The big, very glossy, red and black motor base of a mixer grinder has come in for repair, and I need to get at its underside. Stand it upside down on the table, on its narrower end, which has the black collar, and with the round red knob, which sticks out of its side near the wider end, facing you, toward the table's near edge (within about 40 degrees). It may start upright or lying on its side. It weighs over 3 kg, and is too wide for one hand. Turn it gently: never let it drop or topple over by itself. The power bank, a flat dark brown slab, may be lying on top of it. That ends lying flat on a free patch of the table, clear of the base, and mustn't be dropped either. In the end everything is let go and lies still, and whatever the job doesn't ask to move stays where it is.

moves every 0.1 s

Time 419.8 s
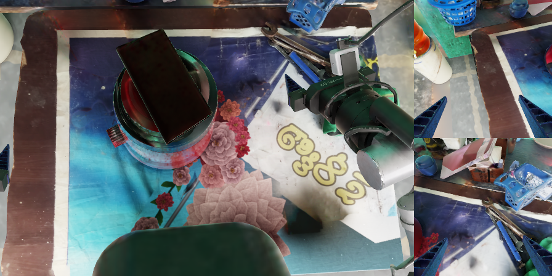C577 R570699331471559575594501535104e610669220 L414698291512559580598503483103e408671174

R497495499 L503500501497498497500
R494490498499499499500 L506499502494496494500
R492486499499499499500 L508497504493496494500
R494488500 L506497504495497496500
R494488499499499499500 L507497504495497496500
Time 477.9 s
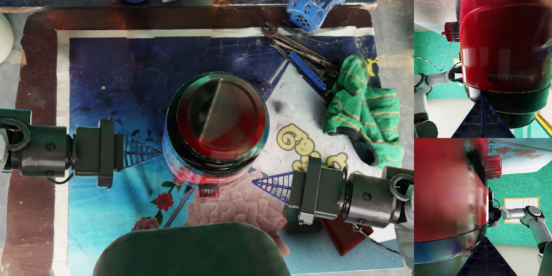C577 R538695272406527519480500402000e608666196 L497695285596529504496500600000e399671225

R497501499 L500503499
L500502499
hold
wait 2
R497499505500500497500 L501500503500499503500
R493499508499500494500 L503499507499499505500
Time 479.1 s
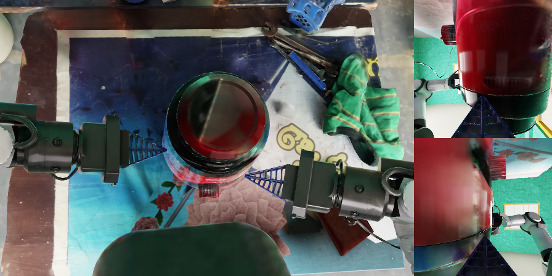C577 R535695275407532518481500402000e609665199 L500696287594534504496500600000e399670228

R498500506 L505499503
R499499505500501500500 L503497503500499499500
R500499505 L503496503
R500498504501501500500 L503496504501499498500
R501498505 L503494505
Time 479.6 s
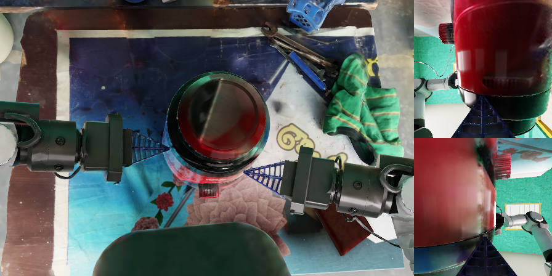C577 R535695277407532519480500402000e610666200 L501695287594533504496500600000e400670228

R502496506 L504493506
R503495507 L503493506
R504494509 L504491508
R504492511 L505491510
R505491513 L505490511
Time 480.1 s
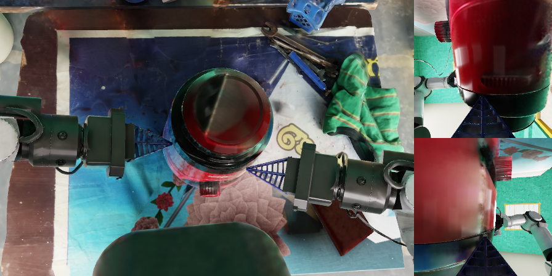C577 R536693278407533518481500402000e610665202 L502693290595532504496500600000e401670231

R505491513 L505491511
R505492512 L505491510
R505493512 L505492510
R505495510 L505494507
R506496508 L505496504
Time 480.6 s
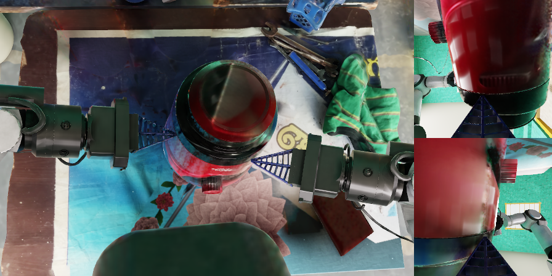C577 R538691282407532519480500402000e612665204 L504690293595532504495500600000e402669234

R506498507 L505498501500499500500
R507498506 L505499499
R508499505 L506500497500498500500
R509499505 L506501496
R510500506 L507501495500498500500
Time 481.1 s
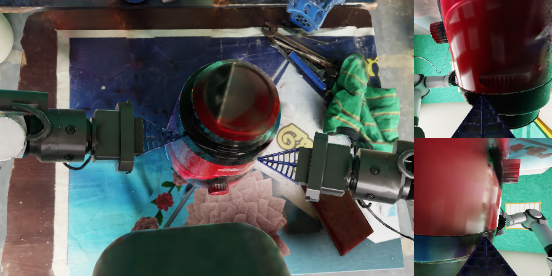C577 R541690282407532519481500402000e612664205 L506689291595532506494500600000e401669233

R511500506500500500500 L508501495
R511500507 L509501495500498500500
R511500508 L509502495500497501500
R511500508 L508503495
R511500508501500500500 L508503494501498500500
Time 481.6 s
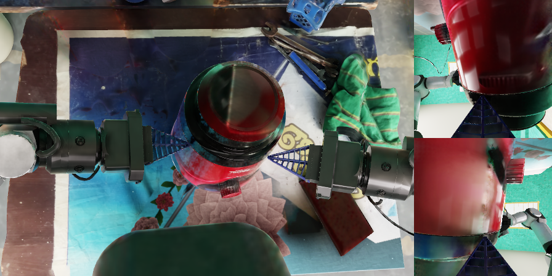C577 R546690283407532517482500402000e613664207 L510689287594532508491500600000e401670231

R510500508 L509503496
R510500508 L509503498500497500500
R510500508 L509502499500497500500
R510499508501500500500 L509503498
R509499508 L509503499500497501500
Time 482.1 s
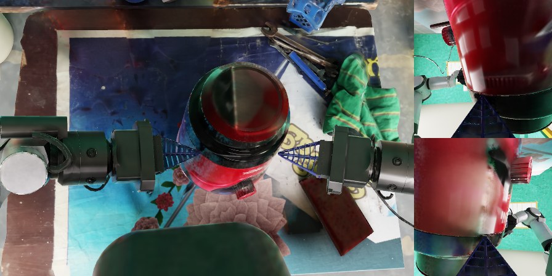C577 R551691285407532516483500401000e614663210 L515688284594532510489500599000e401670230

R509499508 L508503500500496501500
R500500500500500500500 L500500500500500500500
R500500500 L500500500500500500500
R495499498 L495500505
R496499500 L496499506
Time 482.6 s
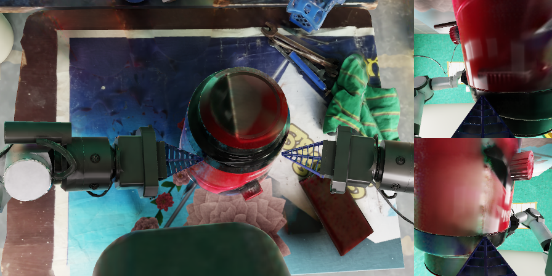C577 R552691285407533515484499401000e614663211 L515689282594533509490502599000e400670230

R497498501 L496499507
R498499502 L498499506
R498499502 L498499506
R499498502 L498499506
R499499502 L499499506
R499499502 L499499506
R499499502 L498499506
R499499502 L498499506
R499498502 L499499506
R499498502 L499499506
R499499503 L498499506
R499499503 L498499506
R499498503 L499499506
R499498502 L499499506
R499499502 L498499506
R499499503 L498499506
R499498503 L499499506
R499498503 L499499506
R499498503 L499499506
R499498504 L500498506501496500500
R500497506 L501497506501493499500
R501497507 L503498504501491499500
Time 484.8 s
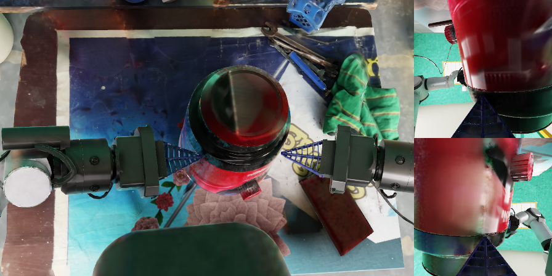C577 R552691285407532515483499401000e614663211 L516688283594532515484501599000e400670228

R501498506 L504499500500492499500
R502499506 L505500498500493499500
R503499507 L507500497500493499500
R505499507 L509500497501492499500
R506499507500499500500 L510499497501492498500
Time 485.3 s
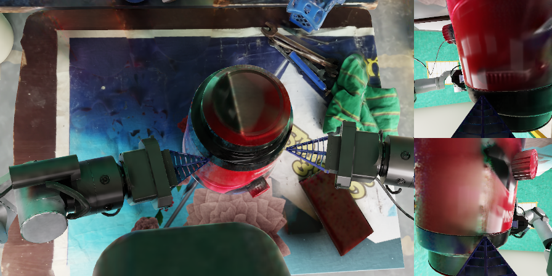C577 R554691287407533515484499401000e614663213 L519689281591531527471501596000e400672223

R506499507 L510499497500494498500
R506498508 L510499498500496499500
R506498508 L510498499501496499500
R505498508 L509497501501496498500
R504497507501499501500 L508497501501496499500
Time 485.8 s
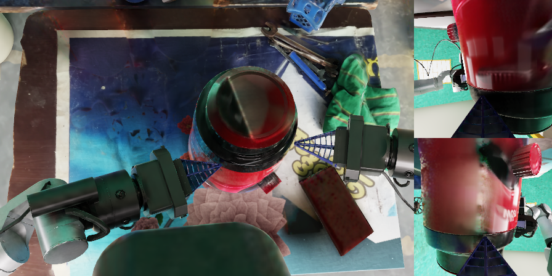C577 R558691290407533514484499401000e615662218 L524690279589530534465501594000e407680217

R504497506 L507497501501496500500
R503497506 L506497501500496499500
R502497505 L505497502500495499500
R501497504 L503498503501495499500
R500497503 L502498503501496499500
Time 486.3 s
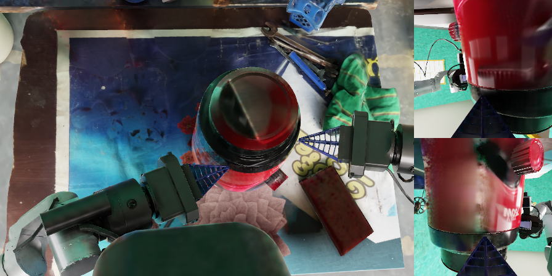C577 R560691292407533514485499401000e615662220 L527689278587530539459501591000e414685210

R499498501 L500500501
R499500498 L500502498
R500502495 L499504497
R500503493 L499504497
R500503493 L499505497
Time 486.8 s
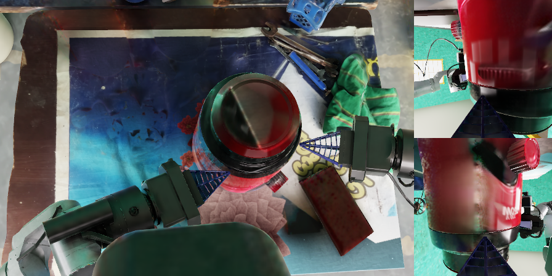C577 R561693289407533514485499401000e615662218 L528691276587529540458501591000e415686207

R499502493 L499506497
R499502494e502497496 L499506497
R499501494e502496497 L499506497e503501490
R499500495 L499505497e503501491
R499501495 L500504497
